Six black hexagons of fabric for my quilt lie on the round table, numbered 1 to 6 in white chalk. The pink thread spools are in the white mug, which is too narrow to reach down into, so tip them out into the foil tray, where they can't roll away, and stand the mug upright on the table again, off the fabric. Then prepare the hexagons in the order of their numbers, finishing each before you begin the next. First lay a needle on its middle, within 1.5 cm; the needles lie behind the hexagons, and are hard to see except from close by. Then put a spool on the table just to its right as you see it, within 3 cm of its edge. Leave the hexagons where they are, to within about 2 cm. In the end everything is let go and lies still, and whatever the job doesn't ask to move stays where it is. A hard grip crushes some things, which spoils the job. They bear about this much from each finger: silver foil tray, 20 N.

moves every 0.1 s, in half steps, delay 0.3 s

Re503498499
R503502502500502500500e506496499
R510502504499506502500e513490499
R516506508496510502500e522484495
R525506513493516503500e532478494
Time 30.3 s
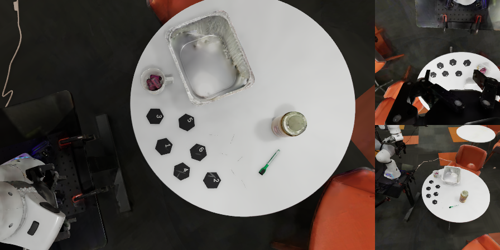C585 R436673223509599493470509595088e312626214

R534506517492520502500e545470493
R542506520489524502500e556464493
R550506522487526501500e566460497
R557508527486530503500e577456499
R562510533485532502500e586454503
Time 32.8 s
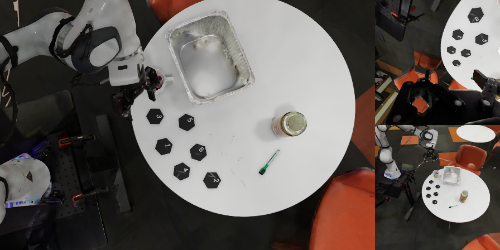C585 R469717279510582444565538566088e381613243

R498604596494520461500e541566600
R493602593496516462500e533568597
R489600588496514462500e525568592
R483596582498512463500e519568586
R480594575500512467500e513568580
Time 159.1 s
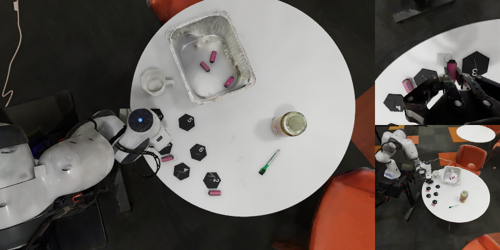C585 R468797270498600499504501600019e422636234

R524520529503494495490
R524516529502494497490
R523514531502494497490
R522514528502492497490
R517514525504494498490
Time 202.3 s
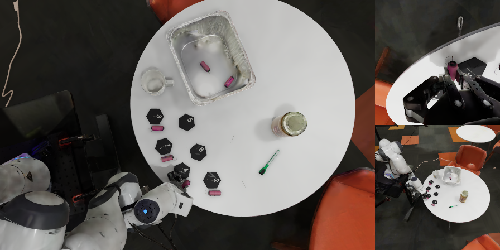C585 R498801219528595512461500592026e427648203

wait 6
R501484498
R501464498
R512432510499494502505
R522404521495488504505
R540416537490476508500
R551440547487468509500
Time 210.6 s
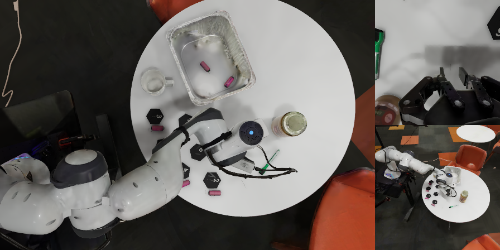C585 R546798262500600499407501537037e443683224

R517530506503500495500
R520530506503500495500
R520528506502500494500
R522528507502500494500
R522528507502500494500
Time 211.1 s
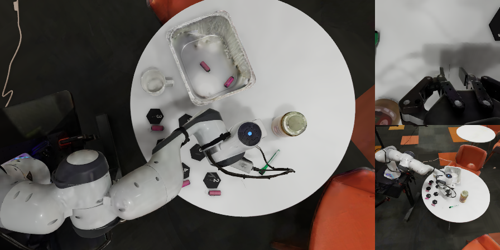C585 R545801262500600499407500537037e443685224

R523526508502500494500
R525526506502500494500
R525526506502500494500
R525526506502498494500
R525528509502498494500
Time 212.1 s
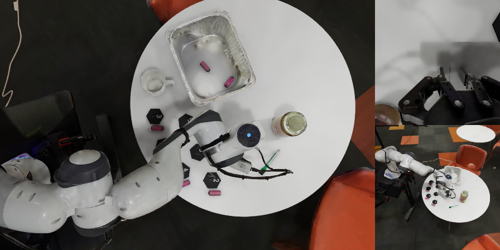C585 R545804261500600500407500538037e443687224

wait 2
R499502502
R499504502
R499504502500500500463
R499504502500500500463
R499506502500500500466
R500506500500500500476
R500508500500500500485
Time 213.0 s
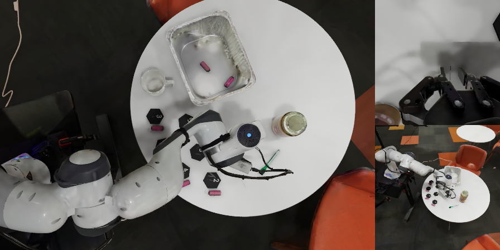C585 R545804261500600500407500538030e443687224

R500506500500500500494
R500506500
R500506500
R500506500
R500506500
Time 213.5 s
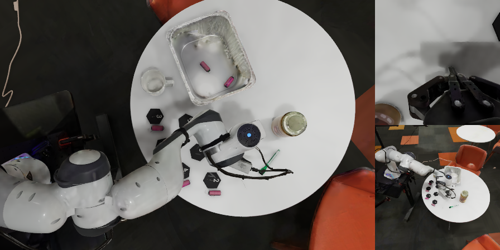C585 R545804262500600500407500538001e443687224

R500506500
R500506500
R500506500
R500506500
R500506500
R500506500
R500506500
R500506500
R500506500
R500506500
R500506500
R500488500
R500468500
R488432504500506500500
R477396509500512500500
R449396517497522501500
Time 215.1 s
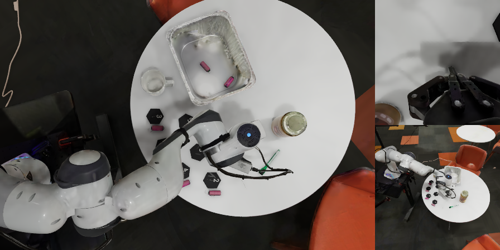C585 R545804262500600500407500538001e443686224

R422410522497530501500
R413434521496530502500
R403456521497534501500
R401470522498538499500
R411474517498536499500
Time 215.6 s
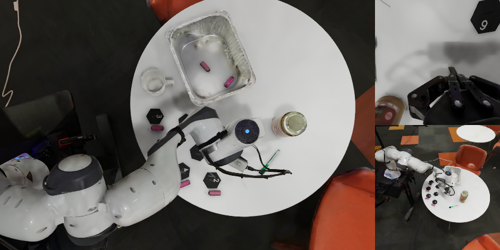C585 R540793265499600501412499548001e442676221

R409474513497536498500
R410472511496540495500
R422470507496536495500
R419468508496538495500
R418468509496540495500
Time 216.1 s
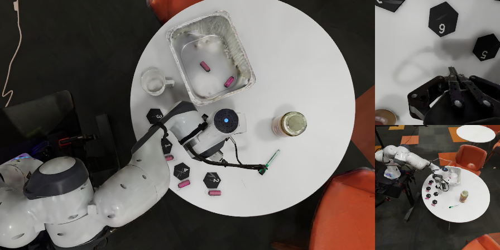C585 R523793273497600502427497568001e438663220

R425468509496536495500
R426480512495536497500
R431490511496536495500
R441496510496534495500
R463504502496524495500
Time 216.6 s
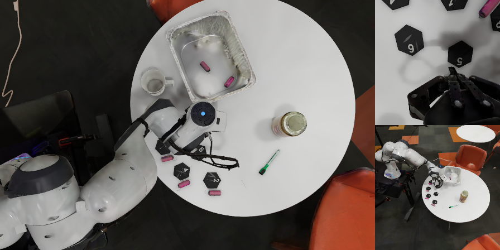C585 R509793277497600502442497581001e435655222

R486508496496514495500
R504508490497508493500
R514506490497506493500
R516506494498504492500
R517508496500504493500
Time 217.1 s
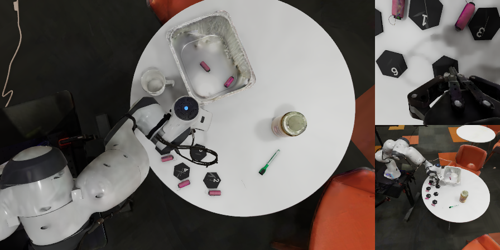C585 R498797280496600501454497589001e434652225

R516510501500502493500
R516510501499502494500
R519512500499502494500
R522506502500502493500
R525502502500502493500
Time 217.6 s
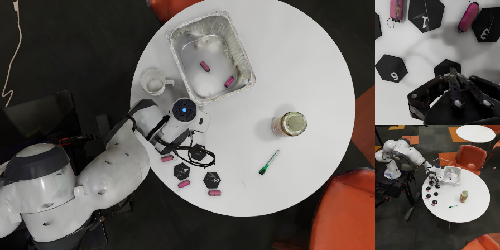C585 R497801279496600500455498589001e434653226

R528496501500502493500
R528494501500502493500
R528494501500502493500
R528494501500502493500
R523494501
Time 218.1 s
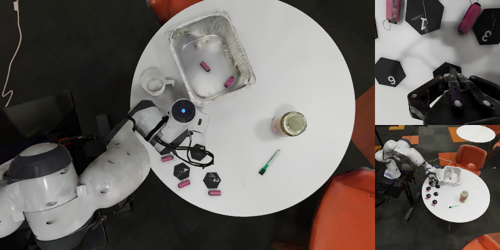C585 R496802279496600501455498589001e435654227

R515494502
R508496503
hold
hold
R497498498
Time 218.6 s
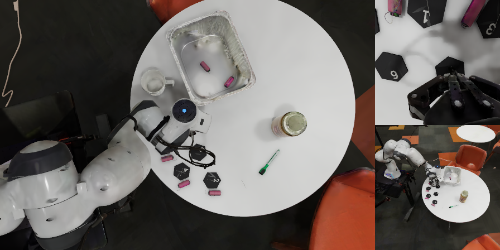C585 R500802279500600501456499590001e435654228

R497498498
R497498498
R497498498
hold
R496498500
R496498500
R496498500
R496498500
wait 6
R501496498
R501496498500500500516
R501498498500500500516
R499498497499500502513
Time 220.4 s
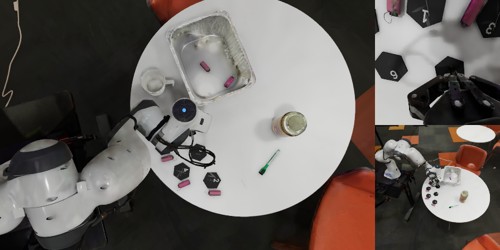C585 R499802279499600501456499590001e435654228

R498500499
hold
hold
hold
hold
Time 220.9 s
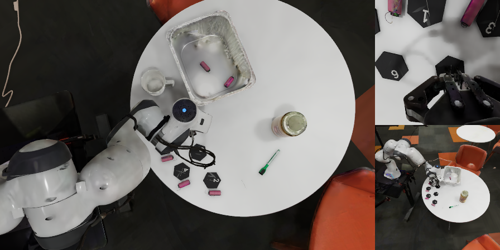C585 R500802279499600501457499590016e434654228

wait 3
R500482500
R502462501
R505424508500502500524
R505392510498506499524
R509368527498518499522
R510356540498528499513
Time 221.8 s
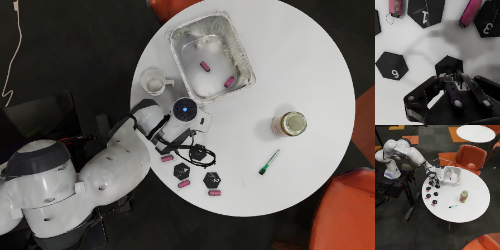C585 R500798280499600501457499590019e433651228

R515354555498540499500
R517358563497548498500
R524370570497552498500
R530378576497556498500
R535408582497558498500
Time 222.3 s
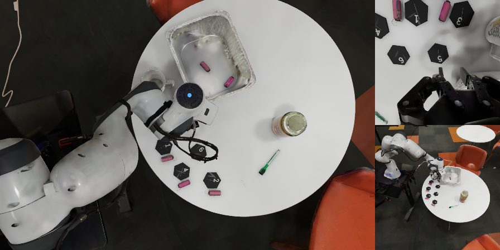C585 R502776287498600502469498595041e426641229

R540436582498558499500
R543482585498558499500
R547518582498560499500
R549556579498558499500
R550580577500554500500
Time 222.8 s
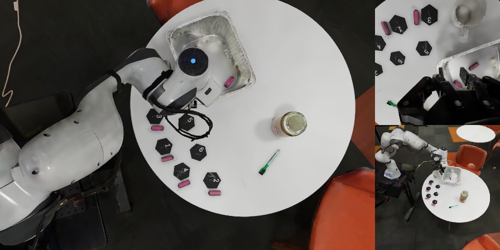C585 R505754303499600501504499600041e421636237

R548582566500546500500
R552586564500544500500
R553584565498546499500
R549576560498542499500
R546578565498544499500
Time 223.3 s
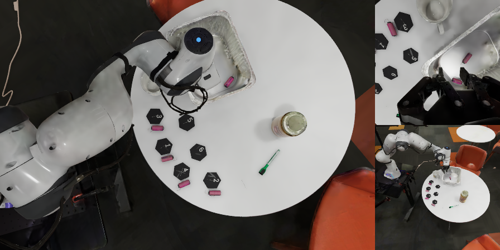C585 R508762315499600501533500595041e426645246

R546580565498544499500
R546576562497542498500
R543572556497538498500
R541566547497532498500
R536558540498528496500
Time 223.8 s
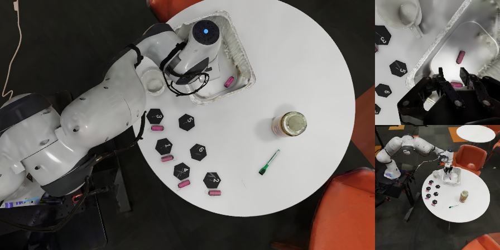C585 R512772325498600501552500585041e430656253

R534550531498524496500
R530544524498522496500
R526538519497518498500
R525534516497516498500
R523534517497516498500
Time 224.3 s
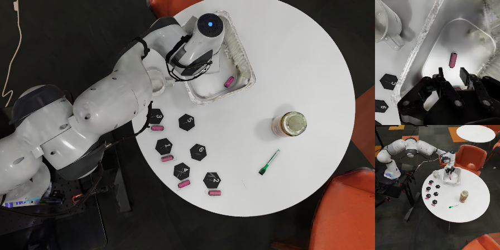C585 R516780333498600502565500576041e432667260

R523536517498516496500
R521538516496516495500
R519534512495512497500
R516530508495510497500
R516526505497508498500
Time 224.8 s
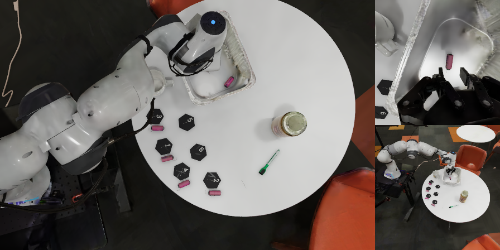C585 R517782335498600502569500572041e432672262

R515522502498508496500
R514522500498508496500
R513522501498508496500
R512520503498506496500
R510514504
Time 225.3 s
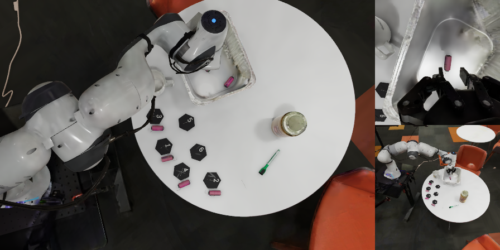C585 R518783336498600501571500571041e432675264

R507506504
R506500502
R506496499
R502496497
hold
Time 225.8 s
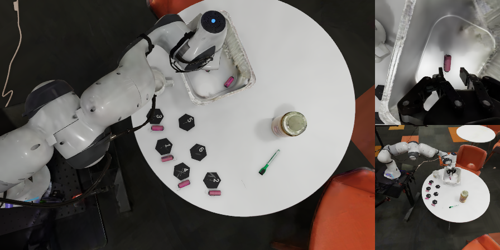C585 R519786336499600500573500569041e432678265

hold
hold
hold
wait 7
R500496500
R500496500
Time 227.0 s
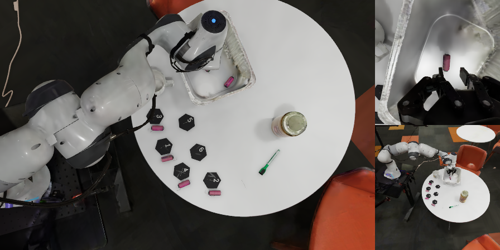C585 R519786336500600500573500569041e432678265

R499496502
R499496502
hold
hold
hold
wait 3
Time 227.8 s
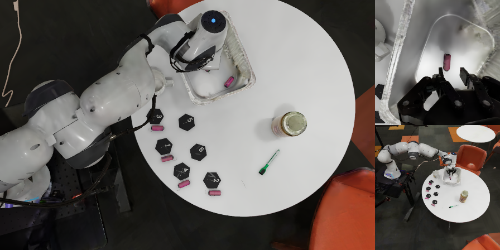C585 R519786336500600500573500569041e432678265

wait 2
R500516500
R501534498
R503552499
R504562500
R508562503
R511556505
R515548507
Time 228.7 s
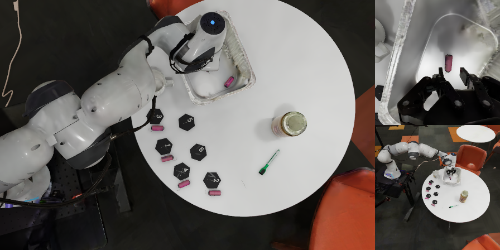C585 R518789335499600500572501569041e432679265

R517540506
R519534507
R518532509
R518532509
R517532511
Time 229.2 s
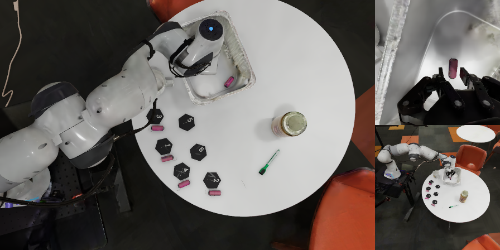C585 R517796335498600500573501569041e433683265

R515532510
R514528511
R514522511
R514518511
R514514511
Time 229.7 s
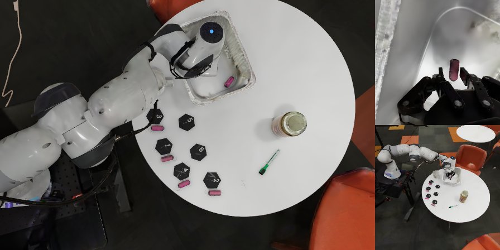C585 R517800334498600500573501568041e433686265

R514514511
R515510510
R520502506
R521492504
R515492498
